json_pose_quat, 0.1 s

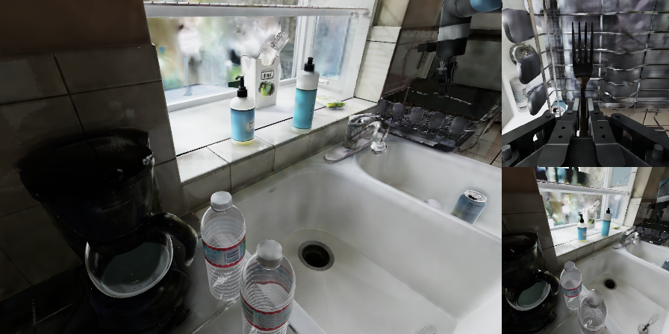R 627 -473 183, -23 4 -97, -1 -100 -4, 7. Camera 391 557 404, 65 -53 -54, -63 -78 1
{"arm": {"position": [0.627, -0.473, 0.183], "rotation": [0.019, -0.993, 0.001, 0.117], "gripper": 0.007}}

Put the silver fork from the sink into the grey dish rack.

{"arm": {"position": [0.627, -0.482, 0.173], "rotation": [0.020, -0.993, 0.000, 0.120], "gripper": 0.000}}
